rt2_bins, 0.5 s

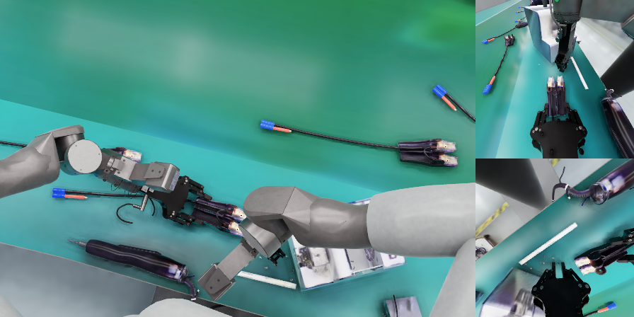R 258 -29 16, -1 -1 -100, 57 82 -1, 14. L 302 111 17, -7 -84 -54, -100 9 0, 45. Camera 108 -16 1061, 29 7 -95, 25 -97 0

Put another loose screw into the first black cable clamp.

0 128 128 123 128 128 128 203 128 128 128 128 128 128 154
